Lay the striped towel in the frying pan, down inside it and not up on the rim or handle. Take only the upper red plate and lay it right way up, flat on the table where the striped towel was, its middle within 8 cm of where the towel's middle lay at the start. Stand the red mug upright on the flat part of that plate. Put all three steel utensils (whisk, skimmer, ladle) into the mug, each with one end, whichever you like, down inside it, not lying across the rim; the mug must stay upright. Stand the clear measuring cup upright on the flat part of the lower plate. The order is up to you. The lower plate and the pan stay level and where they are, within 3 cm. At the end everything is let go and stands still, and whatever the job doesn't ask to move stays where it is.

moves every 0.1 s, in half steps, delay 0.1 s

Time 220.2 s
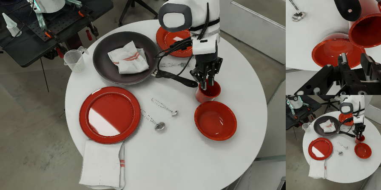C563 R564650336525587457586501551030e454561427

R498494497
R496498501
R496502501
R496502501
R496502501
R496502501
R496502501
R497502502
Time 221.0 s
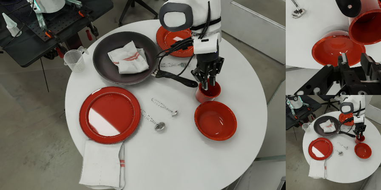C563 R564649335525586456586501551030e454562427

R498502504
R498500504
R500498503
R501498504
R501496504
R500496503
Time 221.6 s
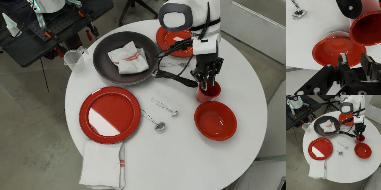C563 R564650335525587457586501551030e454562427

hold
R498496501
hold
hold
hold
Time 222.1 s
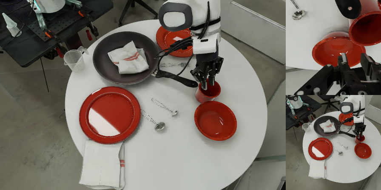C563 R564649336525587457586501551030e454561427

hold
hold
hold
R503530500
R503560505
R505578504
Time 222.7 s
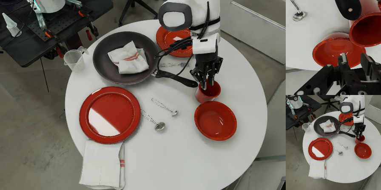C563 R563650336524587457586501551030e454561427

R508588501
R511584495
R516576491
R519564489
R521556488497500495500
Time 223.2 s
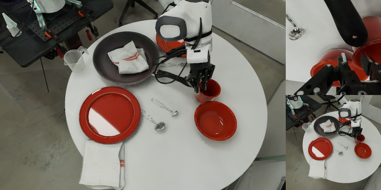C563 R561666338523588458586502552030e455569426

R521538488497500495500
R521522488497500495500
R519510489497500495470
R517506490497500495470
R516506491497500495473
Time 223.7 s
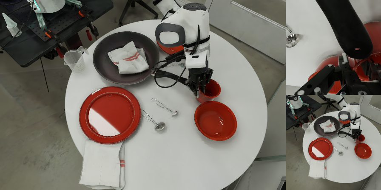C563 R562669338524588458585501552018e454574425

R514508492497502495482
R514506492498502497491
R511506495498500497493
R510506497499500498493
R507506500499500498493
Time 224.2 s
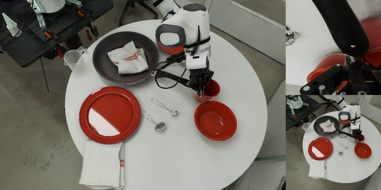C563 R563669337525587457586500552007e454576425

R503506500
R501506502
R500506503
R498508504
R500498503
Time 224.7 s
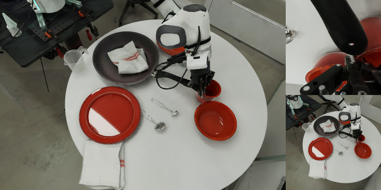C563 R564669336526586457586500552007e454577425

R502488503
R504472502
R504456502
R507436503
R507416503
R507392507
R503378515
R498378521503500505493
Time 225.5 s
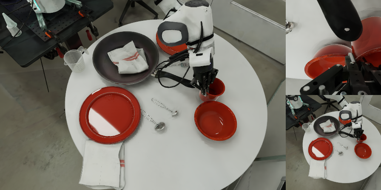C563 R566663335528585456586499552007e454575425

R491384529505500507493
R485414528505500507493
R481442526505500507493
R481462521503500508493
R481472518503500508493
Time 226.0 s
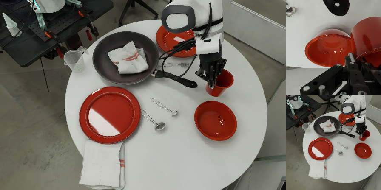C563 R568650336528585456586499551007e454565426

R483472517503500508493
R486468515503500505493
R487466512
R486472508
R483484504
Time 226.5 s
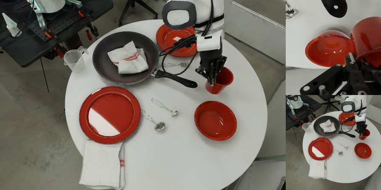C563 R568647338527586457586499551007e454562427

R486496500
R492506499
R496508498
R503506498
R506502498
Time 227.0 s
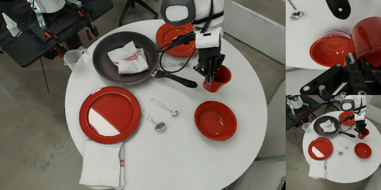C563 R565647339525587458586500551007e454559428

R508498497
R508498497
R508498497
R508498497
R508498497
R508498497
R508500497
R505502497
R505504497
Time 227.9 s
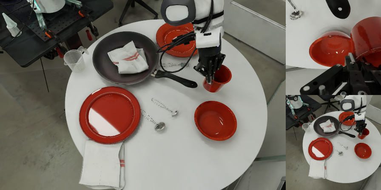C563 R565646339525587457586500551007e454559428

R503504498
R503504498
R503504498
R502504499
hold
hold
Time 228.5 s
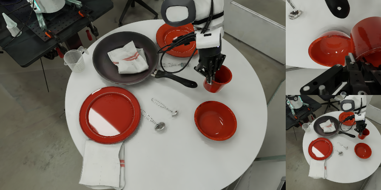C563 R566647339526587457586500551007e454559428

hold
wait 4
R491480529500502500493
R482462557500504500493
R469456601501510502493
R451452638502514503493
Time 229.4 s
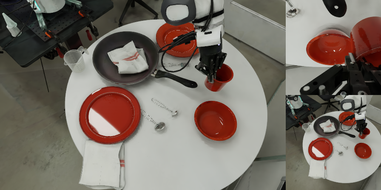C563 R567644342527586456586500552007e455555432

R436462661503518505493
R421476669503520505493
R410488670505520504493
R406494668505520504493
R404496664504520502493
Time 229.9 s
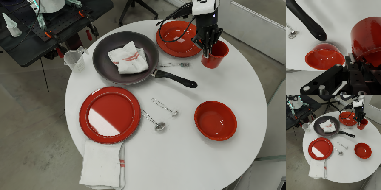C563 R563640370523586454590500544007e454539451

R407494662504520502493
R410494663504520502493
R411494661504520502493
R412504656504518502493
R412514649504518502493
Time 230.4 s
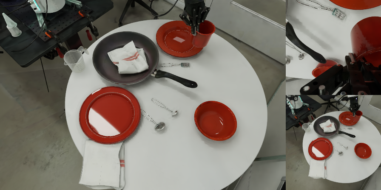C563 R555640399519586452593499536007e450529469

R416540626502516503493
R422562605502516503493
R431578576501514504493
R445584554500510503493
R460584531498508501493
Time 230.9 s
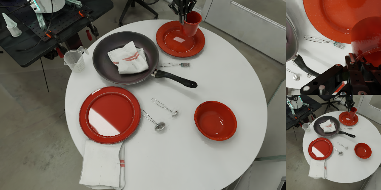C563 R547650420515587453595500530007e447528480

R472584515
R479578508
R482570506
R487556506
R492542506
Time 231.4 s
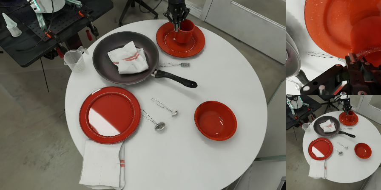C563 R544663421514586451596501529007e451535483

R493534505
R493530505
R492522506504504499493
R492518506504504499493
R492512506504504499523
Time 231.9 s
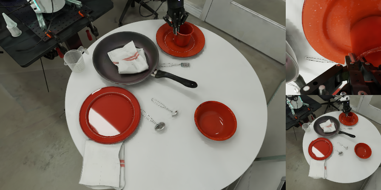C563 R544667421514586451596501530007e453538484

R490510507504504499523
R490510507504504499522
R489512508504504499513
R489510508
R489506505
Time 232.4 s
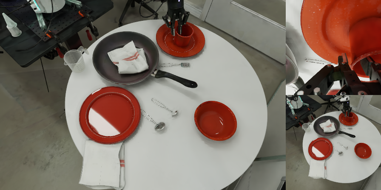C563 R544668421514586451596500529029e453538483

R491502504
R491498501
R493498500
R493496500
R496496501
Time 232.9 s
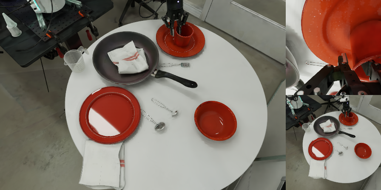C563 R543669421514587452596500528029e453538483

R497494502
R498494501
R498496501
hold
hold
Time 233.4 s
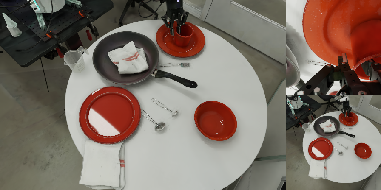C563 R543668421514587452596500528029e453537483

hold
hold
R500472500
R500440500
R493406497
R481382494
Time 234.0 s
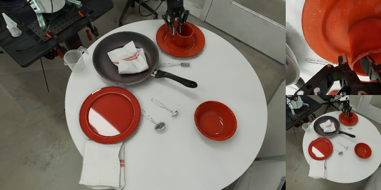C563 R545663421516587453596498528029e450533481

R464386481502488506500
R450400472505472511500
R444454446512444516505
R448500427517422517505
R458532417520412518500
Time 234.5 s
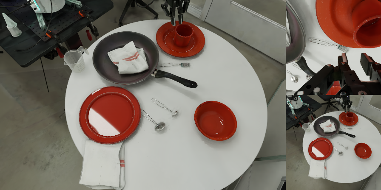C563 R540649415521589460588501547034e443521471

R470530430515430511500
R480530438513432511500
R490522465509446509500
R490532458509432513500
R487540443510422517500
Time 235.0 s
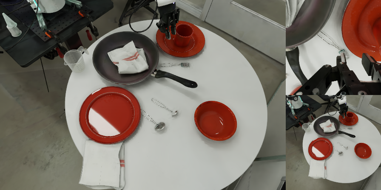C563 R534654403527594480561500580034e438519444

R491538445508436514500
R489548427507434517500
R490564424506424523500
R494568433506428523500
R498568435507438520500
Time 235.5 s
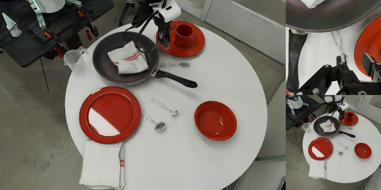C563 R529657393523597492523502597034e432522427

R504558458506460513500
R509546479506476508500
R511536495505488507500
R508530501505492507500
R504528499503494508500
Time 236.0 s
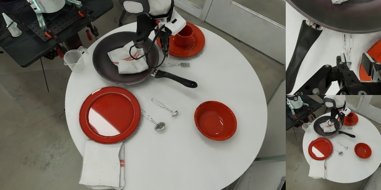C563 R529662386520598498502501600034e431528418

R500526497503496508500
R502524496
R503520498
R504512499
R503504500
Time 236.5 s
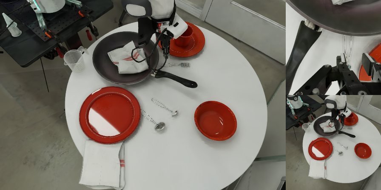C563 R529665386517599500500500600034e432530417

hold
R497496500
R497496500
R496496501
R496494501
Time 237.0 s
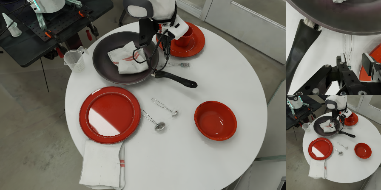C563 R530666386517599500500500600034e432531417

R496494501
R496494501
R496494501
R496496501
R495496503
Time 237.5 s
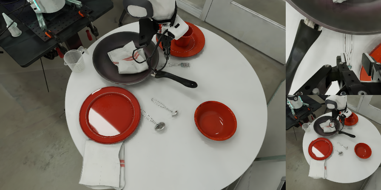C563 R530665386517599500501500600034e432531417

R495498503
R495500503
R495500503
R497500502
hold
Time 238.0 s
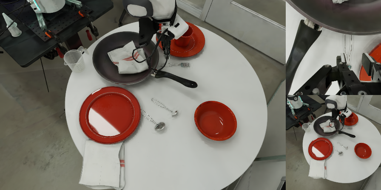C563 R530665386517599500501500600034e432531417

hold
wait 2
R503528500499494498500
R507556503499488498500
R512576504500486497500
R521588502500486497500
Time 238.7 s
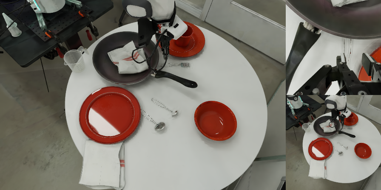C563 R528668387515599501497500600034e433532417

R531588495501492494500
R539584489498494494500
R537570486497496492500
R535556487497498492500
R532544487497498492500
